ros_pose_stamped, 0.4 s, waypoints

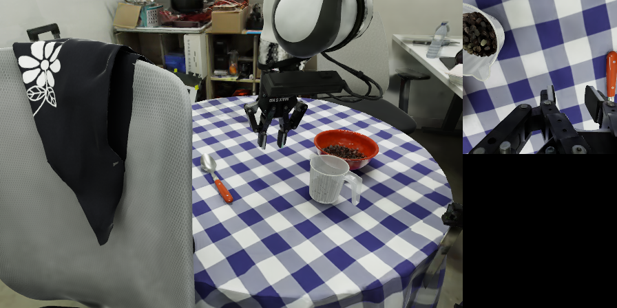R 566 -138 132, 4 4 -100, 76 65 6, 37. Camera 386 416 462, 38 -76 -53, -90 -44 -1
pose: {position: {x: 0.5658, y: -0.1379, z: 0.1319}, orientation: {x: 0.416, y: 0.909, z: 0.028, w: 0.007}}
gripper: {position: 0.0371}

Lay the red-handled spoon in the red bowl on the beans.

pose: {position: {x: 0.6650, y: -0.1062, z: 0.0996}, orientation: {x: 0.376, y: 0.926, z: 0.007, w: 0.001}}
gripper: {position: 0.0365}
